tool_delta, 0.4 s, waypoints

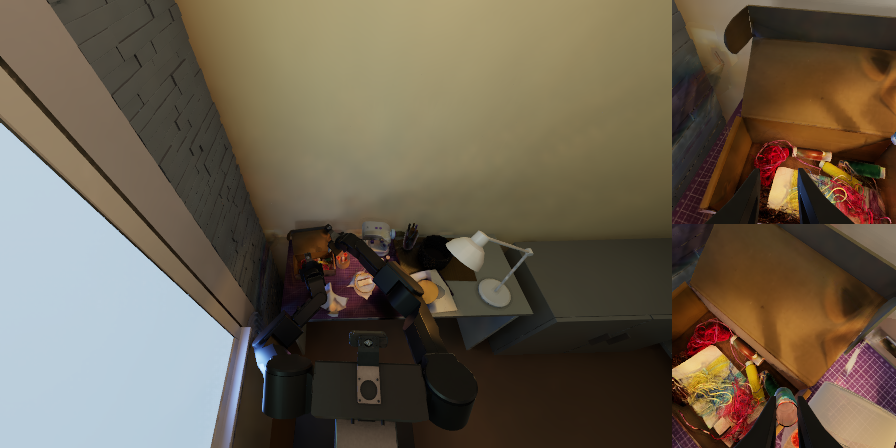R -42 1062 724, -49 76 43, 66 -1 76, 13. L -147 1072 633, -29 44 85, 95 1 32, 23. Camera 1216, -1 78 63, 100 2 0

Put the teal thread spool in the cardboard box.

R504489513498502503497 L500501500500500500501
